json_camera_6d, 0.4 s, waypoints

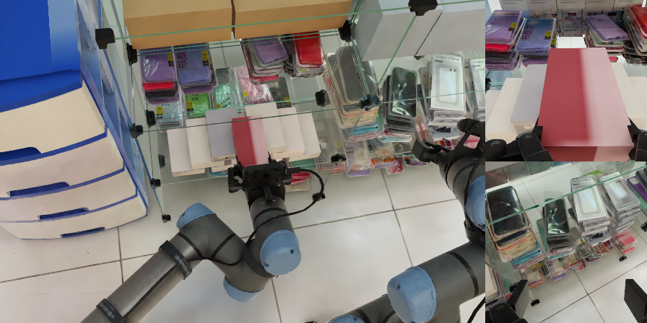R 410 -24 964, 17 -30 94, 96 28 -8, 88. L 24 -8 1125, -16 -60 78, 99 -13 10, 65. Camera 1527, 4 -39 -92
{"right": {"position": [0.410, -0.024, 0.964], "rotation": [0.243, -0.912, -0.330, 0.956, 0.284, -0.079], "gripper": 0.088}, "left": {"position": [0.024, -0.008, 1.125], "rotation": [-0.045, -0.785, -0.617, 0.986, -0.132, 0.097], "gripper": 0.065}}

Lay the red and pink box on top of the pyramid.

{"right": {"position": [0.410, -0.024, 0.964], "rotation": [0.244, -0.912, -0.330, 0.956, 0.284, -0.079], "gripper": 0.088}, "left": {"position": [0.020, -0.031, 1.140], "rotation": [-0.045, -0.784, -0.619, 0.987, -0.132, 0.095], "gripper": 0.055}}
